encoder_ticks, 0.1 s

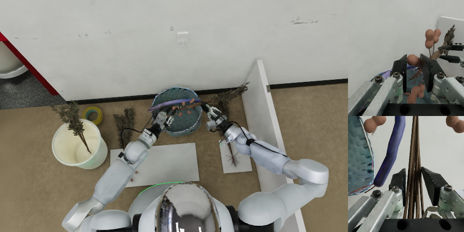R joints -26 36 -51 81 -24 7 38, 571 -156 378, 80 60 -2, 13 -14 98, 21. L joints 52 -56 8 -105 -31 9 0, 536 -10 441, 75 -63 -18, -65 -76 -3, 18. Camera 22 17 1636, 37 -2 -93, -9 -100 -2
1756,2452,1463,2974,1777,2132,2484,21,2641,1409,2139,854,1697,2152,2045,18

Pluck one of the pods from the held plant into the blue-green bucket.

1756,2452,1462,2975,1777,2133,2484,0,2645,1423,2129,840,1687,2156,2048,0
